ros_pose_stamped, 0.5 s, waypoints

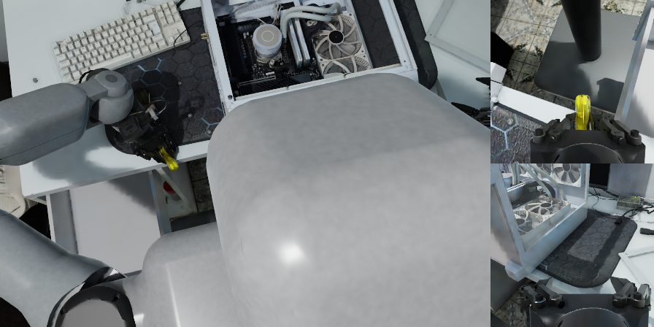R 300 -572 132, 70 40 -59, 50 -87 1, 89. L 339 151 15, -26 -23 -94, -32 94 -14, 23. Camera 17 29 1056, 25 -6 -97, -23 -97 0
right_pose: {position: {x: 0.3001, y: -0.5723, z: 0.1317}, orientation: {x: -0.860, y: -0.233, z: -0.440, w: 0.111}}
right_gripper: {position: 0.0894}
left_pose: {position: {x: 0.3387, y: 0.1506, z: 0.0153}, orientation: {x: 0.151, y: -0.972, z: 0.097, w: 0.149}}
left_gripper: {position: 0.0230}

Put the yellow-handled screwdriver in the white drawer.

left_pose: {position: {x: 0.3449, y: 0.1580, z: 0.0412}, orientation: {x: 0.150, y: -0.972, z: 0.097, w: 0.152}}
left_gripper: {position: 0.0000}
